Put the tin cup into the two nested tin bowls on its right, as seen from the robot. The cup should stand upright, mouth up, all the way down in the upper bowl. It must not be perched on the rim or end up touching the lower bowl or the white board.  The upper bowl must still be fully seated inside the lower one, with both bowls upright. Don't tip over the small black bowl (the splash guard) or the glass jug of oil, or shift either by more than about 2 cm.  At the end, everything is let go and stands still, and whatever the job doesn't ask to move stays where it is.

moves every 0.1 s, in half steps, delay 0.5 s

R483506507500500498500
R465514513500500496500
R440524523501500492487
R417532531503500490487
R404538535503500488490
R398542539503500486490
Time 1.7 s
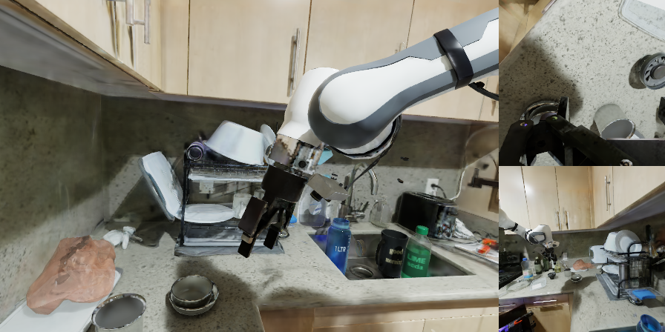C509 R506560357471595493445477419088e625466307

R398544541503500486490
R398542543503500486490
R398542543503502486489
R398542541503502486491
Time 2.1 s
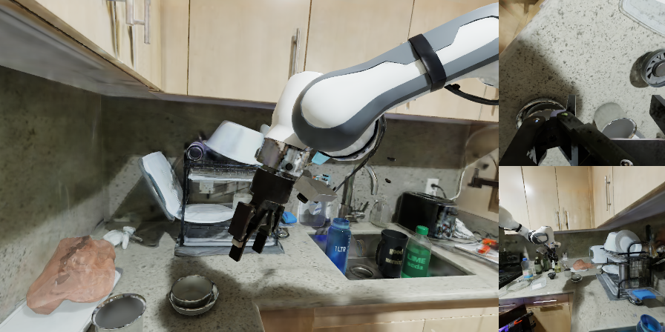C509 R498563359474596493445479419075e617465311

R400542539503502486494
R404544537503500486491
R406546536501500484491
R409546534501502484494
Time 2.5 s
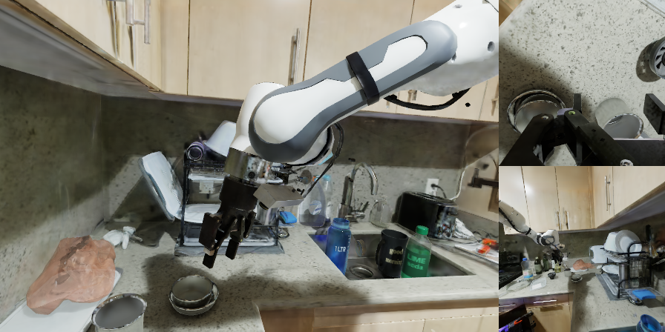C509 R485569364479598493445483418062e601466319

R409548534501502484494
R409550532503502484494
R411550532503500484500
R434538524503502486500
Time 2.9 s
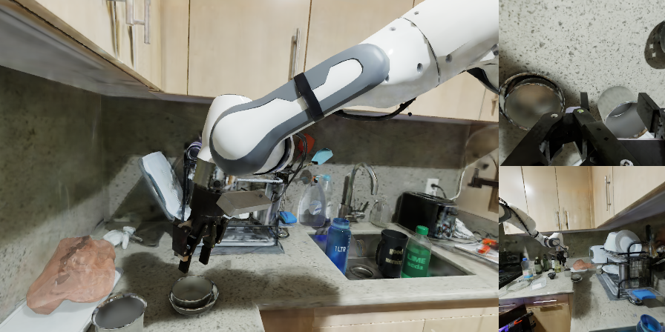C509 R472576369483598495445487418046e587471327

R441536525503502486500
R452532524503502488500
R456530524503502488500
R460528520503502488500
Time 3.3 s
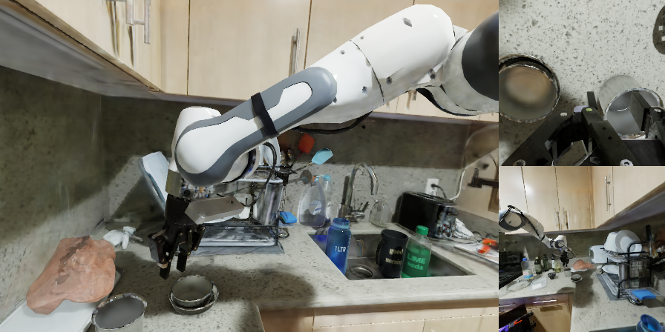C509 R461583373489599495445490417040e574478333

R466524519505502488500
R472520516505502490500
R479516514505502492500
R485514513505502492500
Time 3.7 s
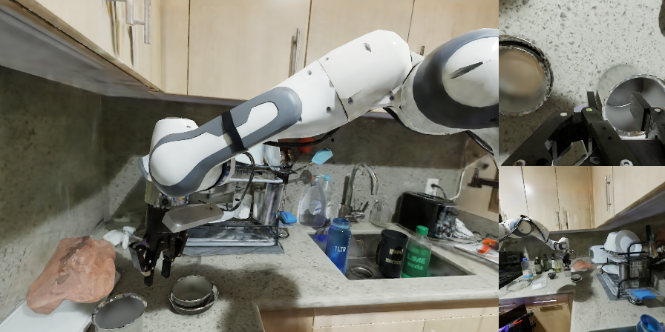C509 R454588375492600495445491417040e565485337

R487512513505502492500
R489512511505504490500
R489512511505504490500
R493510509505502492500
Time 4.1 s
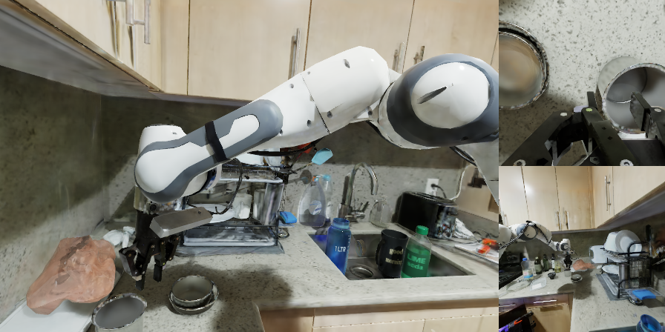C509 R448592377494600495445493417040e560491339

R497506508505502494500
R501502508505502494500
R503500506505502494500
R503498506505502494500
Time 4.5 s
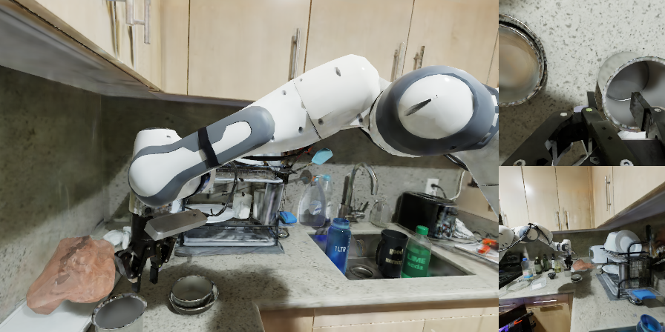C509 R447594378495600495445493417040e558493340

R503498506505502494500
R504500504505502494500
hold
hold
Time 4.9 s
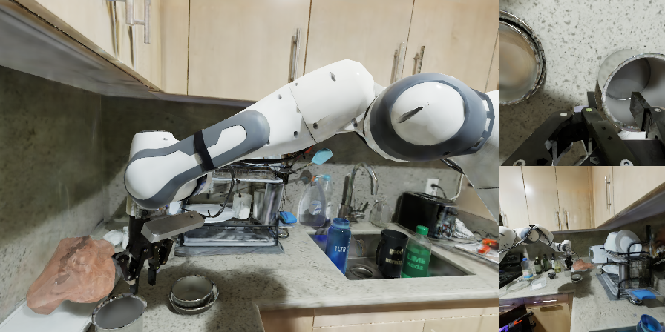C509 R445595378496600495445494417040e556495340

hold
hold
hold
hold
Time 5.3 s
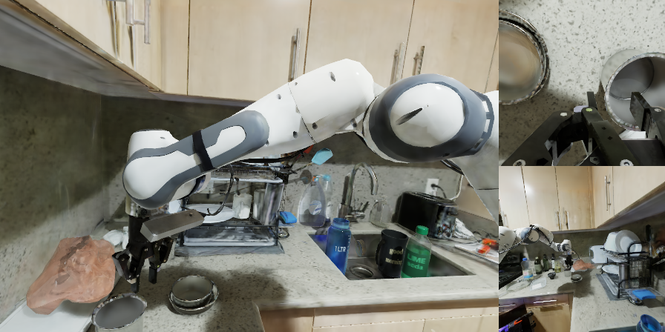C509 R446595379498600497444497417040e556495339

hold
hold
R492510499
R484522501
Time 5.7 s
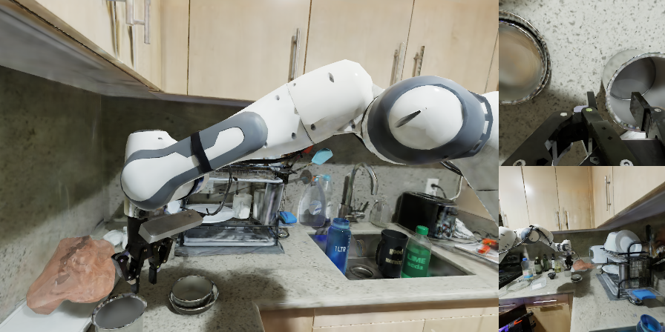C509 R446595379499600498444497417040e555496339

R484540501
R486550501
R488554501
R488542503
R486534505
R486526505
R488522505
R488522503
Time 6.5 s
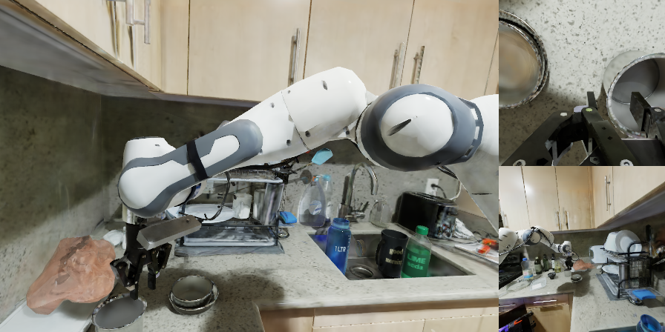C509 R445600379500600497444498417040e553498340

R490520503
R490520503
R490520503
R490514503
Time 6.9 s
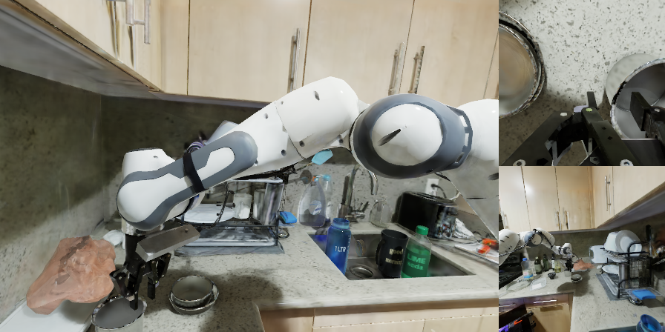C509 R445605379501600497444498417040e552501341

R490510503
R492506503502500504460
R492502503502500504460
R492502503502500504465
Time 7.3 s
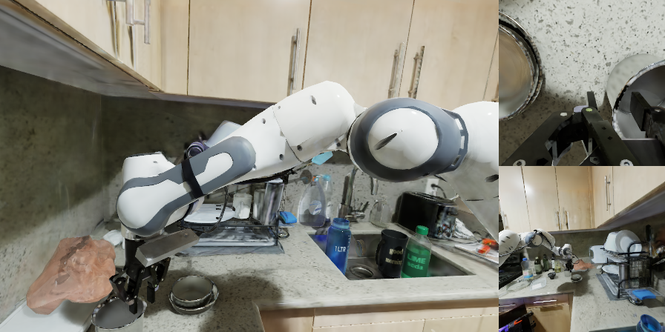C509 R445608379501600497444498417040e551502341

R492502503502500504475
R496504502502500504486
R500506500500500502493
R504506498500500500493
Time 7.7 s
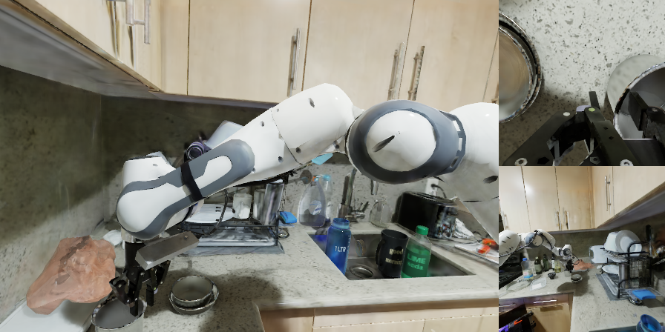C509 R445609379500600497444498417026e551503341

R504506498500500500493
R504506498
R504506498
R504506498
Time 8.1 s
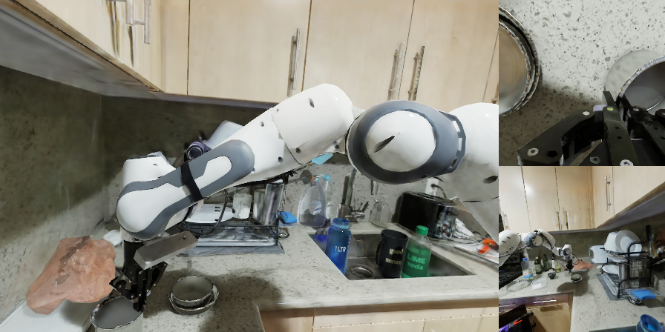C509 R443609380498600498444497417008e551503341

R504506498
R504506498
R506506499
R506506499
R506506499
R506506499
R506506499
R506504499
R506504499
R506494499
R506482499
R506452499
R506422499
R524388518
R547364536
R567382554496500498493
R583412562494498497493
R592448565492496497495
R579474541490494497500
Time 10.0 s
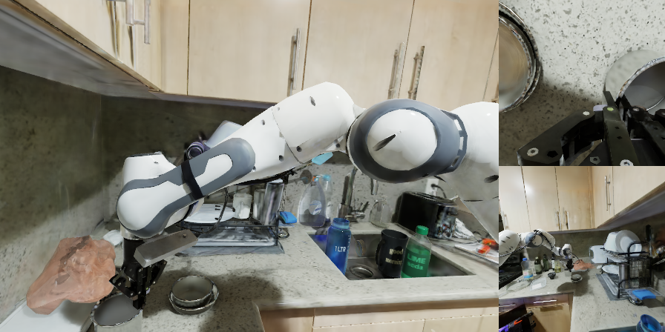C509 R443605381497600498444497417008e552501341

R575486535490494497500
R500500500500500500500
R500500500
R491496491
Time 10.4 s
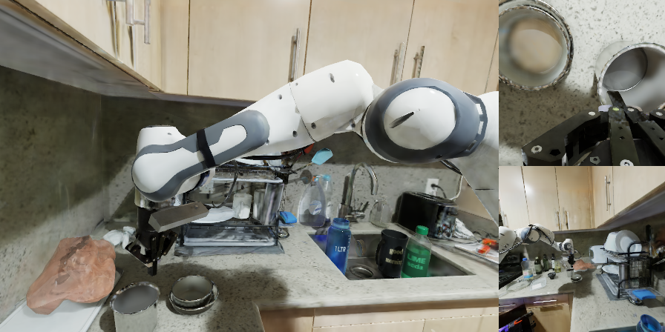C509 R450591392497600501442499419001e557495342

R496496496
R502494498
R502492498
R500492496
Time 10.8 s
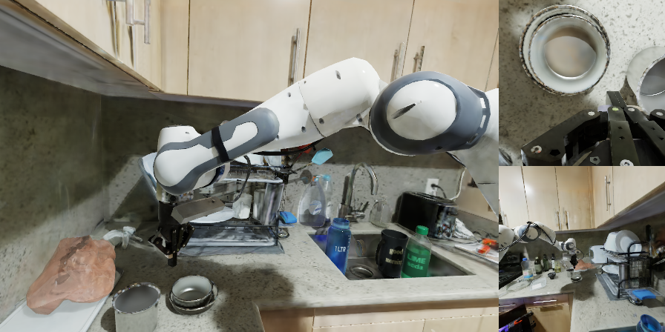C509 R456592398498600501442499419001e560493344

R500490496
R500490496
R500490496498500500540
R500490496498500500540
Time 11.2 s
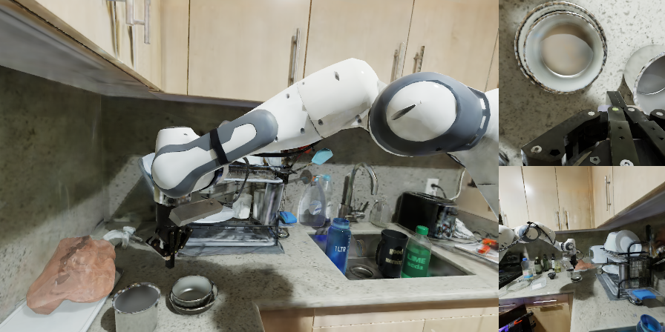C509 R455592397498600501442500419001e560493343

R500490496498500500536
R500492496498500500526
R501494494498500498516
R503498494498500498506
R503500494
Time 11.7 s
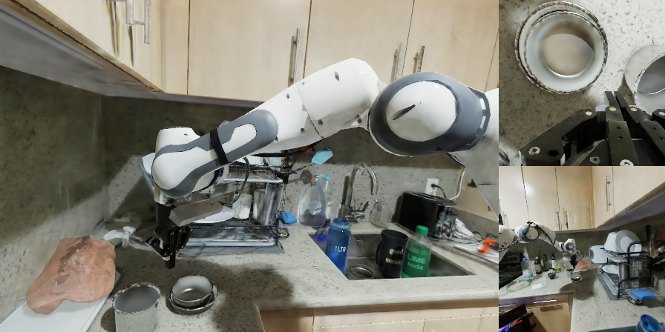C509 R455592397498600501442500419009e560493343

hold
hold
hold
hold
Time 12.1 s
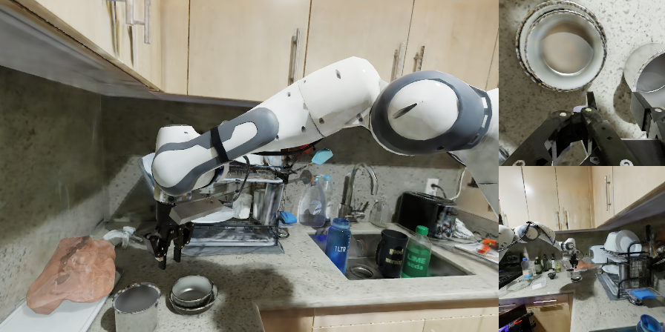C509 R455591397497600501442500419041e560493343

hold
hold
R483506486
R469512471496500500500
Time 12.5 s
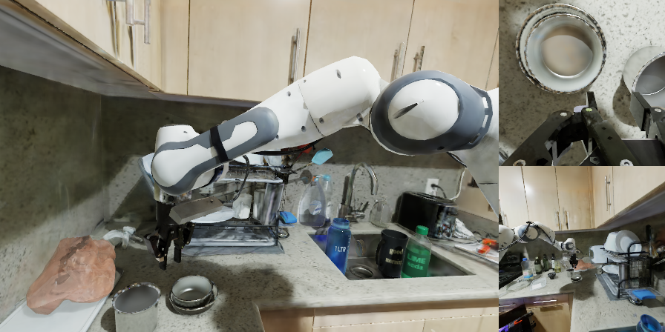C509 R455591397498600501442500419040e560493343

R461534462
R457554464496498500500
R462566472496496500500
R469560485
R474554498
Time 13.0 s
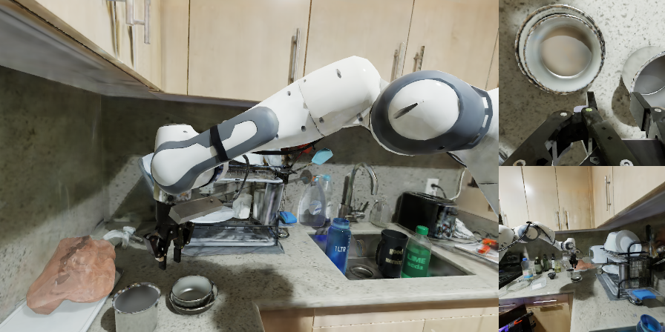C509 R455591395498600500442499419040e559493343

R479544506
R481538508
R483534508499500506500
R483532508
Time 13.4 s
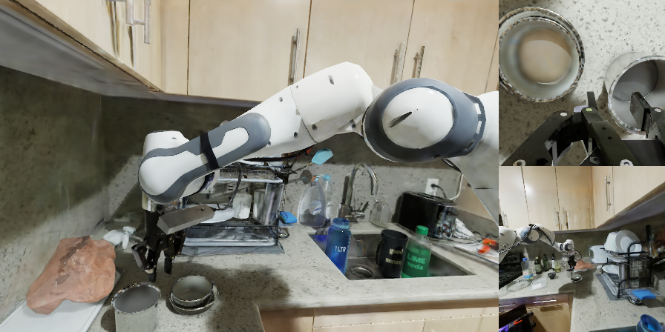C509 R451597389500600498443498418040e556496342

R483528508
R485528509
R485528511500498504500
R485528511
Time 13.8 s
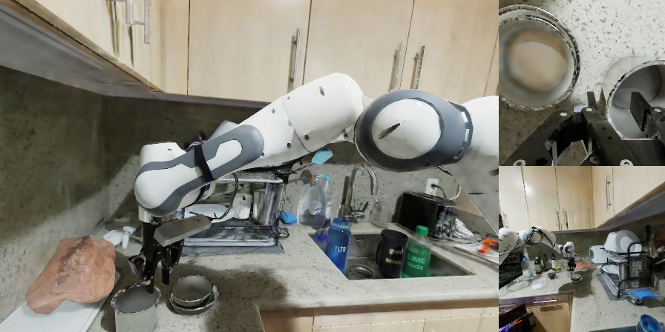C509 R450602388501600497443498418040e554499343

R485524511
R485518511
R485514511499498506460
R487510509499498506460
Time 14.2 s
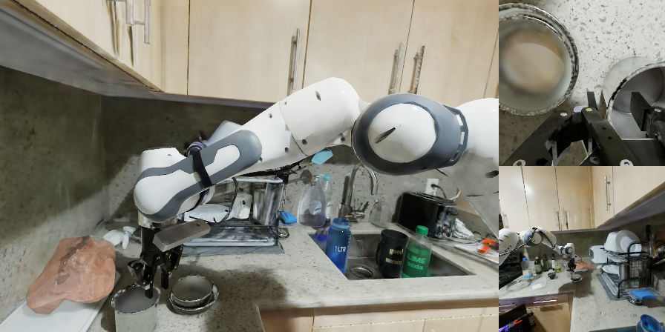C509 R450605388501600497443498418040e553500343

R487510509499498506465
R487510511501498506475
R489510509500496504486
R495510506500496502492
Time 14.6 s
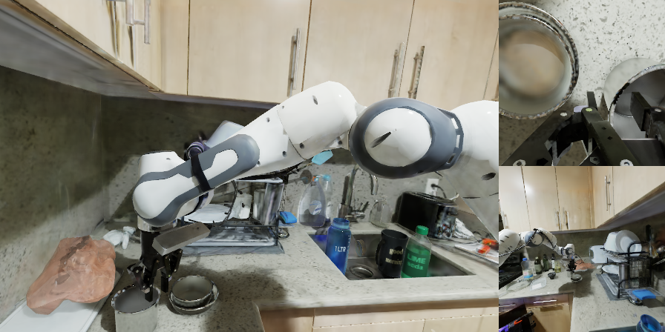C509 R450607388501600496443498418036e553501344

R496510504500496502492
R498510504500496502492
R498510504
R498510502
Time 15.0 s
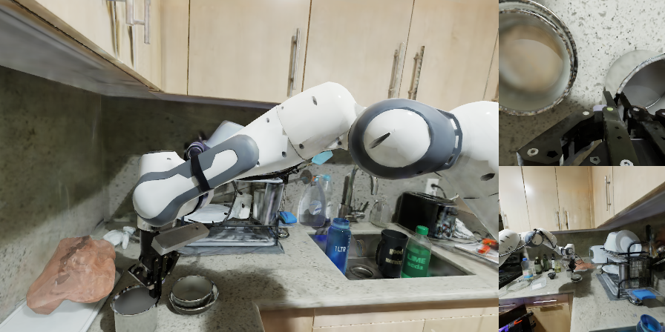C509 R449607389500600496442497418009e553502344

R500510502
R500510502
R500510502
R500510502
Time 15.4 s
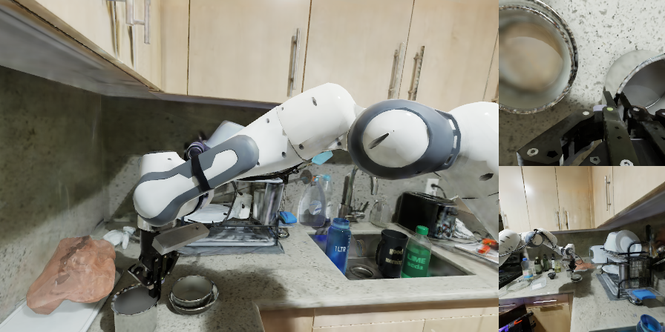C509 R448607389499600496444496418009e553502344

R500510502
R500508502
R500508502
R500508502
R500508502
R500508502
R500500502
R500490502
R500466502
R500440502
R507402507
R517370510
R546376522
R569394536
R584422544496500496492
R598452547
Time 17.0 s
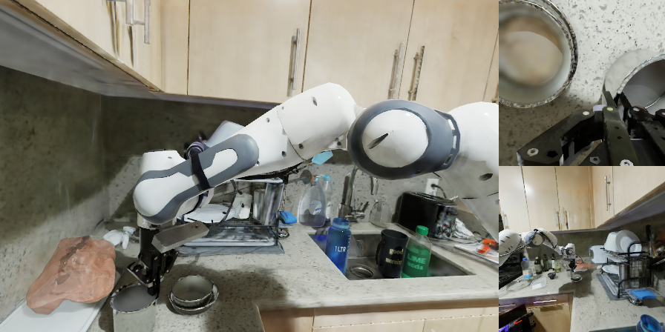C509 R447604390497600497444496417009e554501345

R604470546496500496492
R605478540
R582478522
R573480515
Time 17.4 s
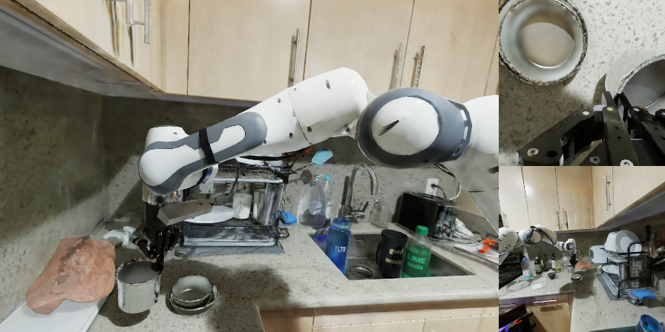C509 R450590397496600497444496417009e557497345

R563484512
R561486512
R557486511
R553484509
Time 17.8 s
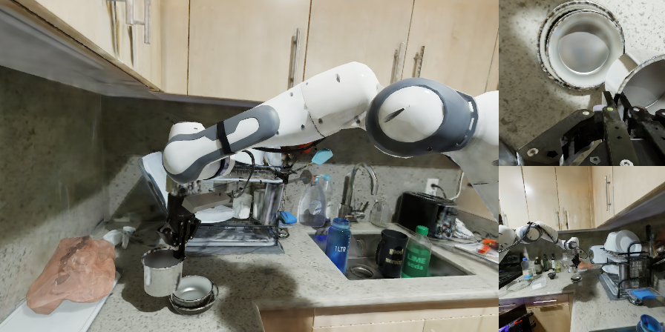C509 R461590406498600496444495417009e562493348

R546480504
R540480502
R536482497498500502492
R534484497
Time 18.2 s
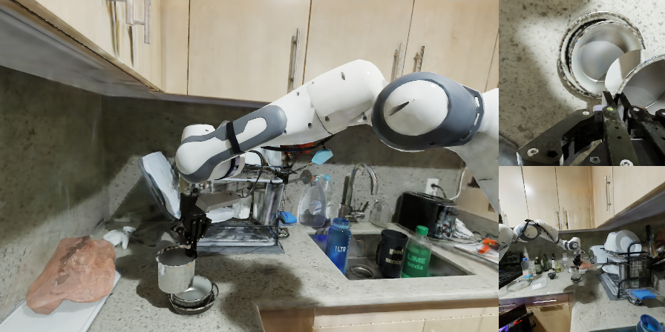C509 R466591410498600496444495417009e564492349

R536486497
R534486499
R531482495
R525478490
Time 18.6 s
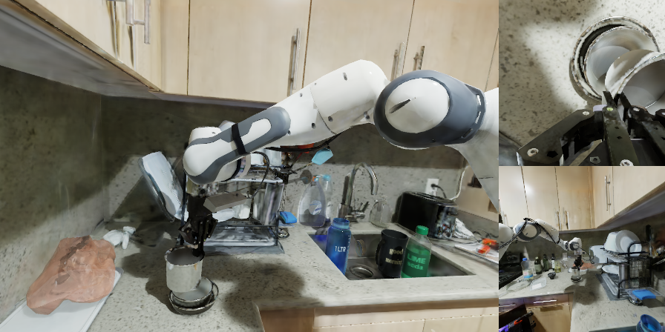C509 R470592413498600495444495417009e566491349

R521476488
R521474488
R521474488
R519476488
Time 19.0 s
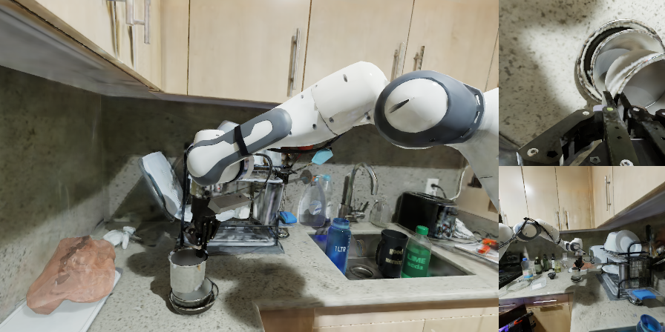C509 R472593414498600494444494417009e567490350

R515482489
R509490491
R503498494
R498504498
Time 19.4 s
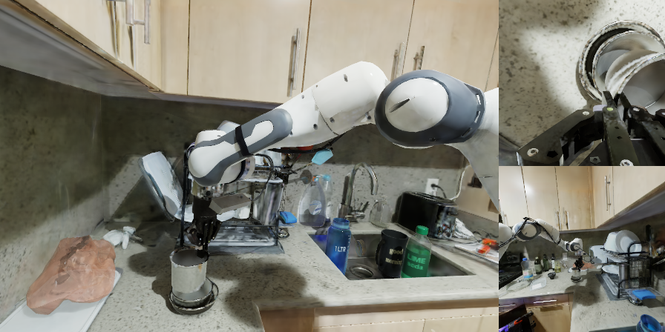C509 R473593414498600494444494417009e567490350

R496508502
R494506503
R493504505
R493502505
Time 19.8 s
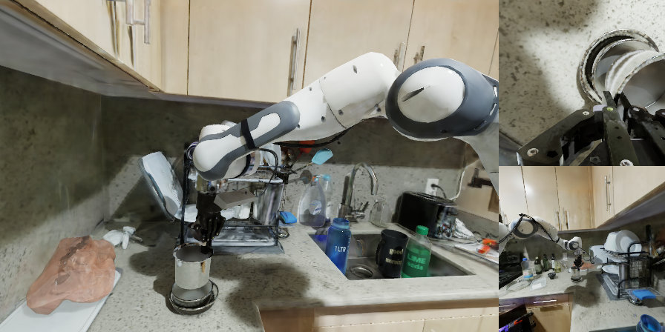C509 R476589412497600494444494417009e570487348

R493502505
R493502505
R493502505
R493502505
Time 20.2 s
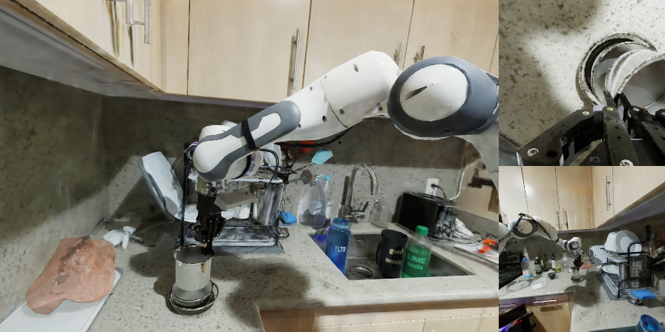C509 R476590412498600495444494417009e570487347

R493502505
R496502504
hold
hold
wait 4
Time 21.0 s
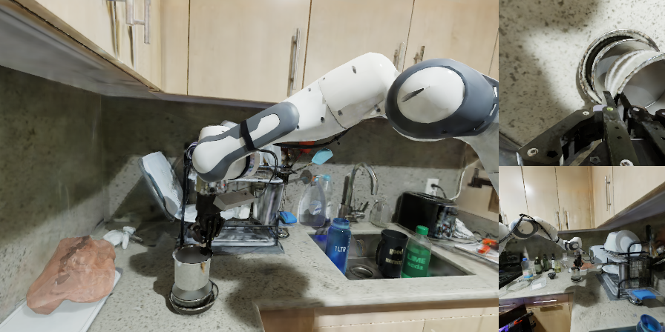C509 R475590413497600495444494417009e569487348

R504514500
R506532501500502498492
R506548503
R504556502
R504554502504502500492
R502542500
R504532498
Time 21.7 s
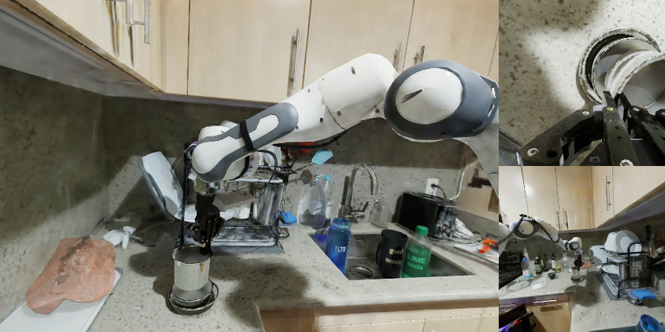C509 R475591413498600495444494417009e568488348

R506524497
R506520497
R506522497
R506520497
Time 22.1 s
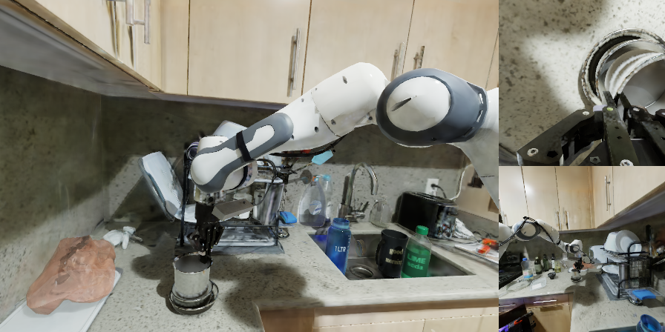C509 R475599414498600494444494418009e567490350

R506520497
R506520497
R506514497
R506510497
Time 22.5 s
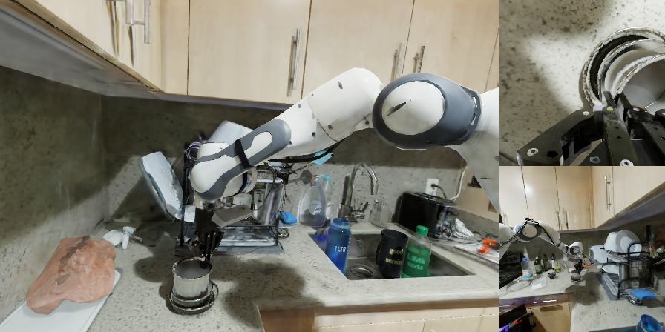C509 R475602414498600495444495418009e566491350

R504506496
R504504496
R506504497
R507502495
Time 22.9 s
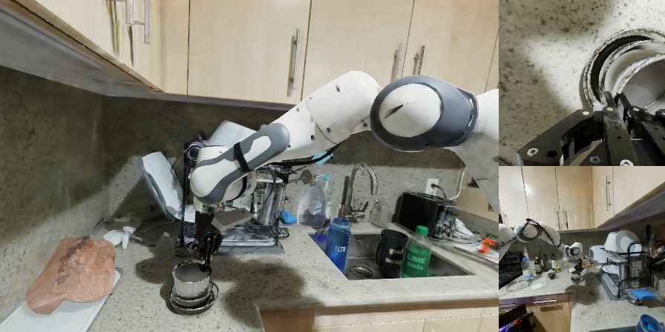C509 R475604414498600495443495418009e565492351

R509502495
R509502495
R509504495
R509504495
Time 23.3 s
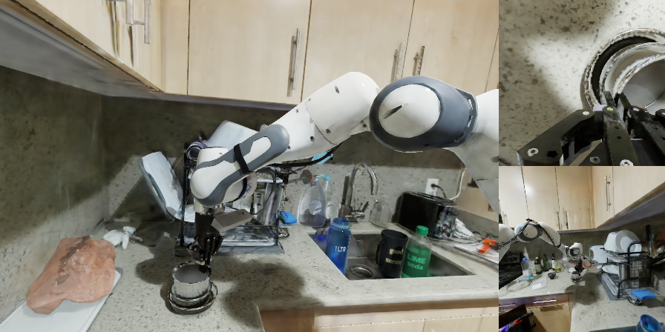C509 R475605414497600495444495418009e565492351

R506504497
R506504499
R504504500
R504502500
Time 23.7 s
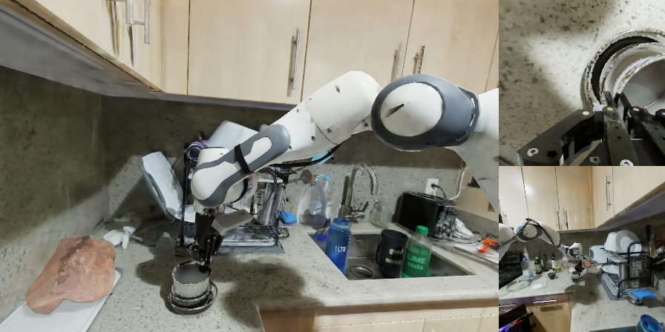C509 R475604414497600496444495418009e566491350

R504502500
R504502500
R504502500500500498532
R504502500500500498532
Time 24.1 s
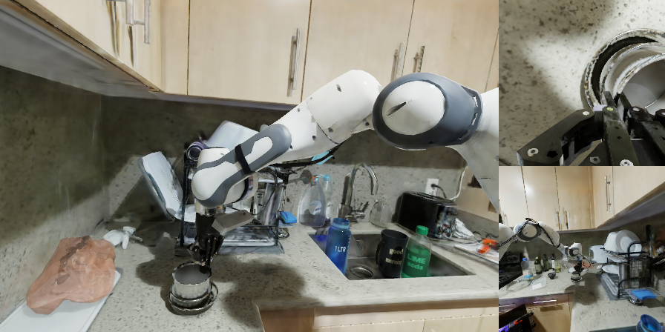C509 R475605413497600496443495418009e566491350

R502502500500500498530
R496494504500500500519
R489488507502500502509
R489488507
R489488507
R491490505
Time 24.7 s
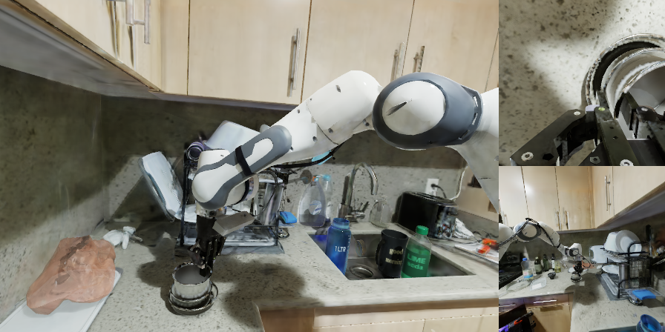C509 R477606412499600496443496418026e566491350

R496494504
hold
hold
hold
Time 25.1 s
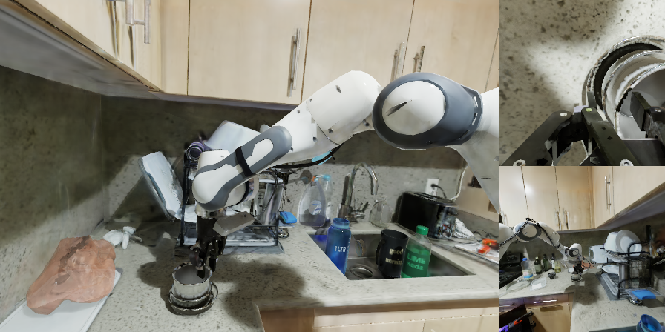C509 R476606413498600496443496418040e566491350

R500478498
R500456498
R500412498
R502376496
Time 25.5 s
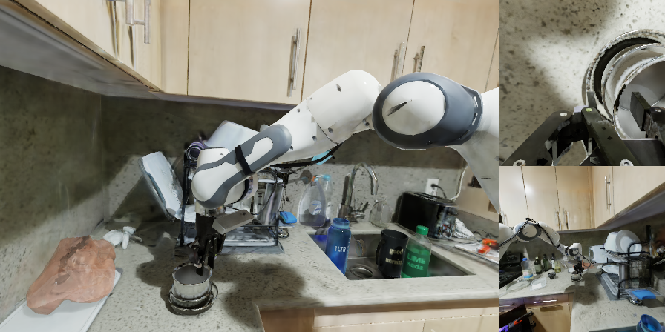C509 R476604413498600497443496418040e566490349

R504380496
R506400497
R506444497
R506480497
R504504496
R502510498
